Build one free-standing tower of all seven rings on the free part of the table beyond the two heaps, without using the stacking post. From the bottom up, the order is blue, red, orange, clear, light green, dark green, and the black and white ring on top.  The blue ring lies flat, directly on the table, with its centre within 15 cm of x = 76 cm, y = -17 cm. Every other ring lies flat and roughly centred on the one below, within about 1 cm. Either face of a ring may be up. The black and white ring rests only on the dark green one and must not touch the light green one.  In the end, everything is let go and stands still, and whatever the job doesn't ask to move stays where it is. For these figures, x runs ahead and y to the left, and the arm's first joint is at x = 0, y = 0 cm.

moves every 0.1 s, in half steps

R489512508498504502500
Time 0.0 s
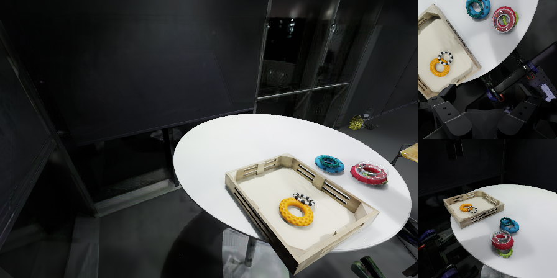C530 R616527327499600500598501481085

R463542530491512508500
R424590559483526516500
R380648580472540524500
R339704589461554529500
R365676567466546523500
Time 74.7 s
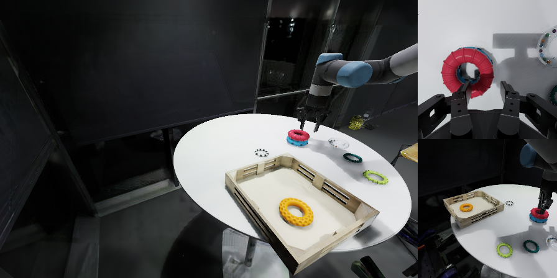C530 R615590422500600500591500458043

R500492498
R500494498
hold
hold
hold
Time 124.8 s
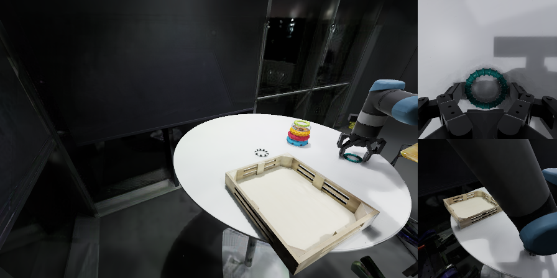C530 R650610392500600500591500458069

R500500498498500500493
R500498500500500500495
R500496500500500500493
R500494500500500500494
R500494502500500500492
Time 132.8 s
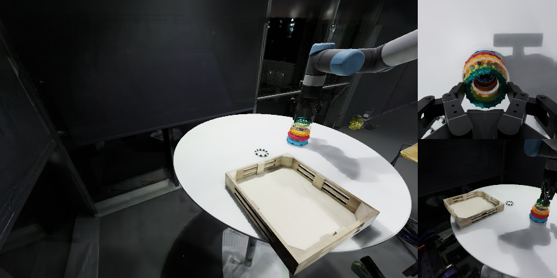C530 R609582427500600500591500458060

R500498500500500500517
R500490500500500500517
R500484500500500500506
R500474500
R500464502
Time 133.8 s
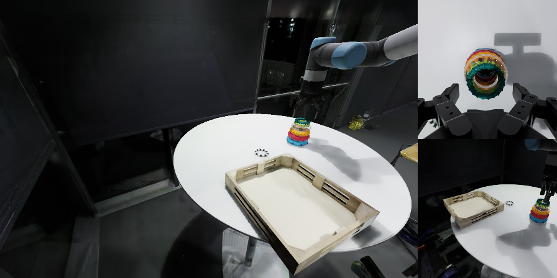C530 R609576427500600499591499458077

R489448498
R487454497502500500508
R487460497502500500508
R489466498502500500508
R494472499502500500508
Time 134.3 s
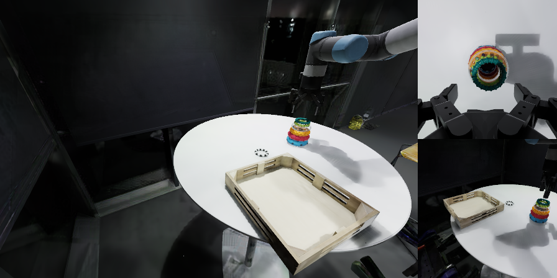C530 R607572426500600498591499458083

R496476501
R498480502
R500482502
R501484504
R502488502
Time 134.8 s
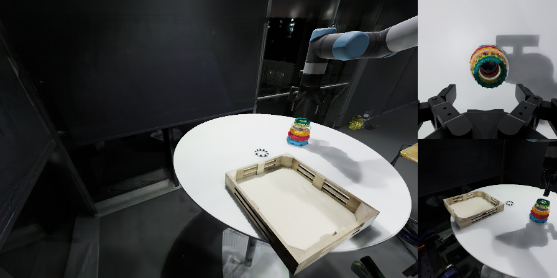C530 R606570426500600499591499458085

R502492502
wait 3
R500504500
R500504500
R500504500
R500504500
R500504500
R500504500
R500504500
R441542482
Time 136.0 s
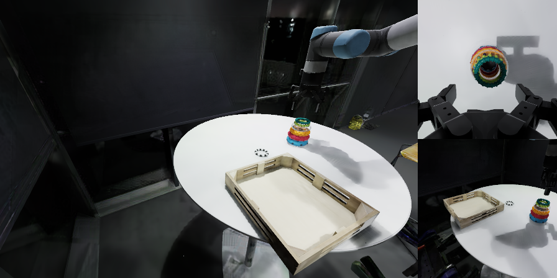C530 R606569426500600500591499458085

R313626429
R318622430
R225686365
R282650384
R337612405
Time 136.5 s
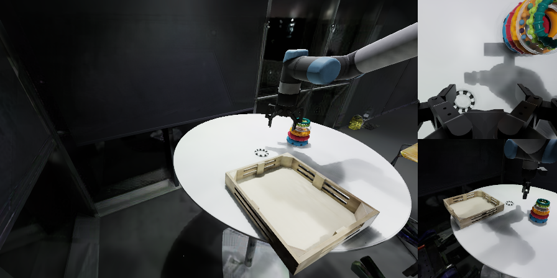C530 R578588415500600500591500458085

R350606399
R399574427
R427554446
R456532464
R477518480
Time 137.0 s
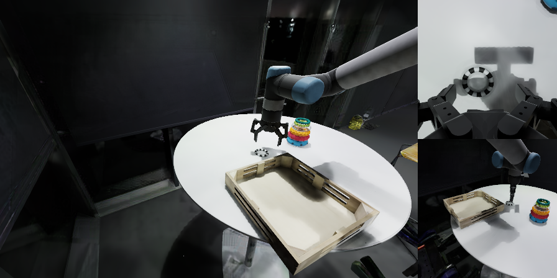C530 R563598405500600500591500458085

R490508490
hold
R505498503
R507496505
R509494506
R507494505
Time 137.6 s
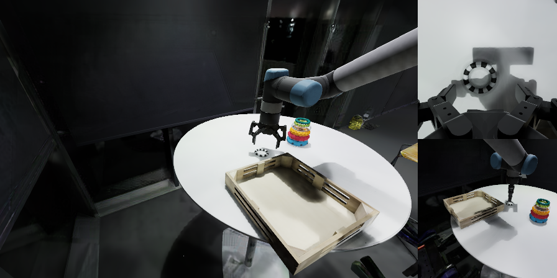C530 R561600403500600499591499458085

R507494505
R505494505
R501494504
R498494502
R498494502
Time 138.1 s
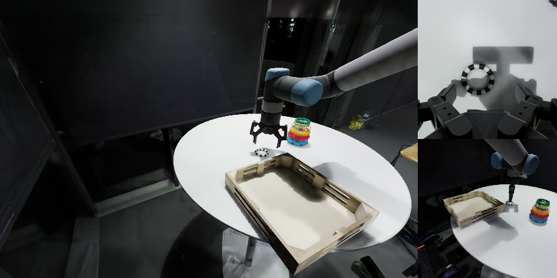C530 R562600404501600499591499458085

R498496500
hold
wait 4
R494506501
R491510504
R485518505
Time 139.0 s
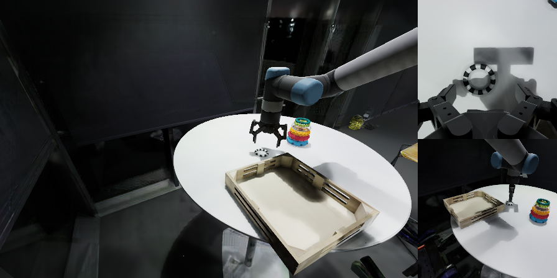C530 R562599404500600500591500458085

R481526508
R483534506500500500493
R485540505500500500493
R488544502500500500487
R492546502500500500487
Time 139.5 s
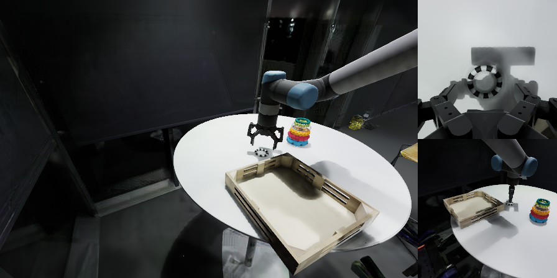C530 R559603405500600500591500458080

R496544501498500500489
R498542498498500500493
R500538498498500500494
R499532496
R501526496
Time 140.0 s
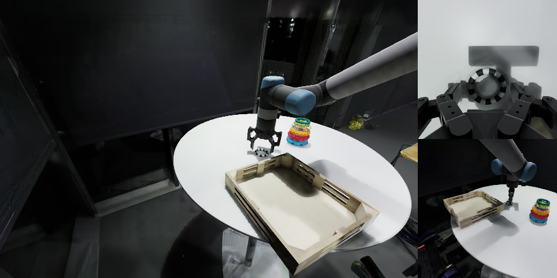C530 R559607406500600501591501458070

R501522496
R501518496498500498495
R501516496
R501512496498500498494
R501510496498500498494
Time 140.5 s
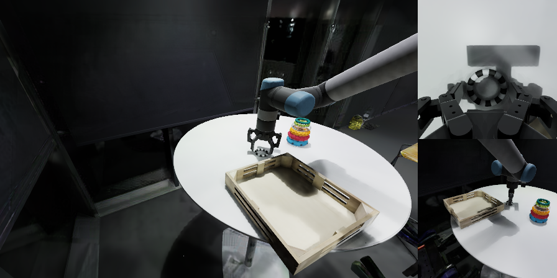C530 R559608405500600500591500457066

R501508496498500498493
R502504498500498500495
R500500500500498500493
R500498500500500500494
R500496500500500500492
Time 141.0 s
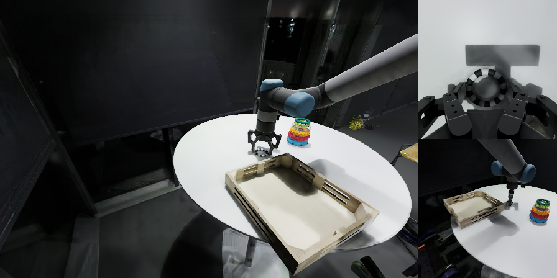C530 R559609405500600500591500458059

R500494500500500500493
R500492500500500500460
R500492500500500500460
R500486500500500500460
R500478500500500500460
